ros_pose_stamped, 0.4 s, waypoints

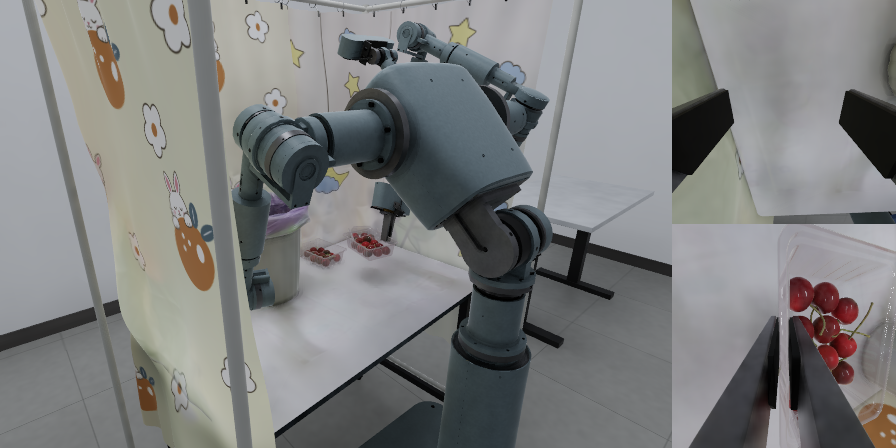R 325 -228 150, -19 40 -90, 18 91 37, 6. L 449 410 139, -1 -1 -100, 0 -100 1, 88. Camera -549 720 665, 72 -60 -34, -64 -77 0
right_pose: {position: {x: 0.3251, y: -0.2276, z: 0.1503}, orientation: {x: -0.068, y: -0.972, z: -0.197, w: 0.110}}
right_gripper: {position: 0.0058}
left_pose: {position: {x: 0.4486, y: 0.4096, z: 0.1393}, orientation: {x: 1.000, y: 0.001, z: -0.006, w: 0.004}}
left_gripper: {position: 0.0876}

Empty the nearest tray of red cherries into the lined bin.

right_pose: {position: {x: 0.3507, y: -0.1969, z: 0.2503}, orientation: {x: -0.054, y: -0.973, z: -0.199, w: 0.108}}
right_gripper: {position: 0.0023}
left_pose: {position: {x: 0.4486, y: 0.4097, z: 0.1393}, orientation: {x: 1.000, y: 0.001, z: -0.006, w: 0.004}}
